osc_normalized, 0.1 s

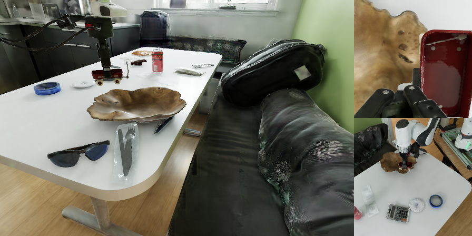R 581 74 126, -1 -1 -100, 47 88 -1, 51. Camera 264 -505 322, 66 55 -51, 65 -76 3

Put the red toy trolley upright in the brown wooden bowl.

[0.030, -0.081, 0.000, 0.001, -0.001, -0.025, 0.76]
